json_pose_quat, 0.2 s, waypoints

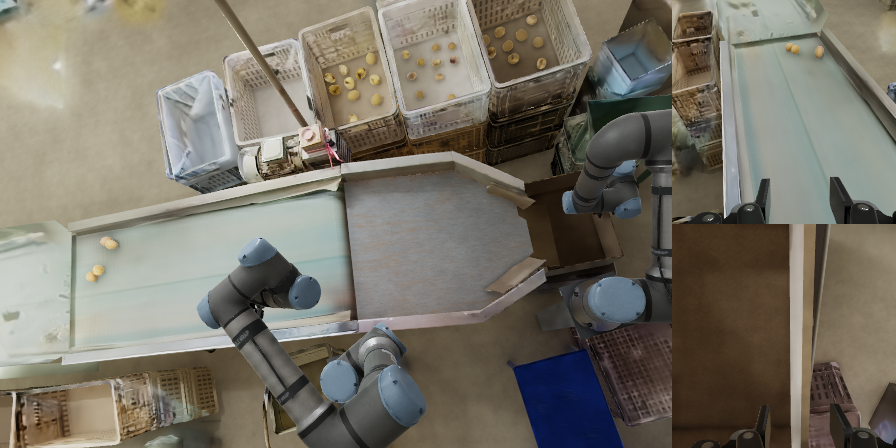R 308 -630 -328, -26 2 -97, -12 -99 1, 44. L 293 517 406, 31 71 -64, 92 -40 0, 45. Camera -1 -4 1607, 30 18 -94, -27 -93 -27
{"right": {"position": [0.308, -0.630, -0.328], "rotation": [0.005, -0.990, 0.060, 0.130], "gripper": 0.044}, "left": {"position": [0.293, 0.517, 0.406], "rotation": [0.233, -0.757, -0.496, -0.355], "gripper": 0.045}}

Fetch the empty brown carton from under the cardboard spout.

{"right": {"position": [0.308, -0.630, -0.334], "rotation": [0.008, -0.990, 0.055, 0.132], "gripper": 0.004}, "left": {"rotation": [0.234, -0.757, -0.496, -0.355], "gripper": 0.044}}
